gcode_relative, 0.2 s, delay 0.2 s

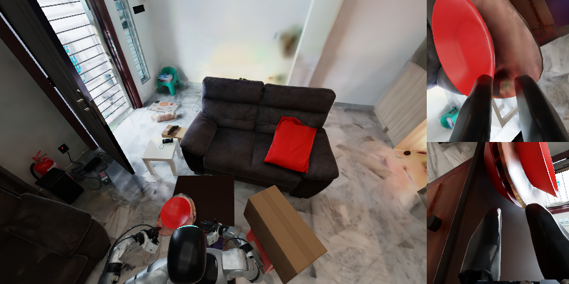R 219 -16 824, 42 86 -27, 47 5 88, 22. L 191 213 875, 50 -49 -72, -54 47 -70, 20. Camera -117 -65 1808, 70 -4 -71, -8 -100 -2

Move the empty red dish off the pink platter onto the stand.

T1 G91 G1 X-0.1 Y0.4 Z-0.2 A0.0 B0.0 C0.0 S22.3
T2 G91 G1 X-0.1 Y0.5 Z0.0 A0.0 B0.0 C0.0 S19.0
